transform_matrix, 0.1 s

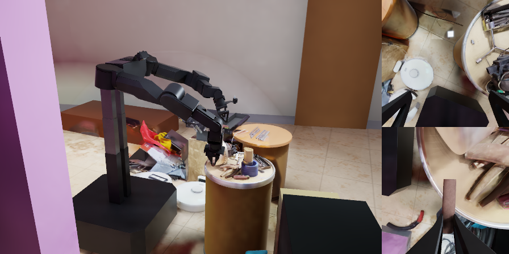R 555 -112 84, -10 19 -98, 98 17 -6, 14. L 510 255 211, 29 12 -95, 39 -92 0, 99. Camera 1016 -1652 869, -34 88 -34, 93 36 0
right matrix: -0.154 0.983 -0.095 0.555 0.967 0.170 0.187 -0.112 0.201 -0.063 -0.978 0.084; gripper: 0.014
left matrix: 0.877 0.386 0.285 0.510 0.368 -0.922 0.117 0.255 0.308 0.002 -0.951 0.211; gripper: 0.099

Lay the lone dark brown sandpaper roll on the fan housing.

right matrix: -0.050 0.997 0.053 0.562 0.969 0.036 0.244 -0.098 0.241 0.064 -0.968 0.153; gripper: 0.011
left matrix: 0.878 0.385 0.285 0.510 0.367 -0.923 0.116 0.255 0.308 0.003 -0.951 0.211; gripper: 0.100
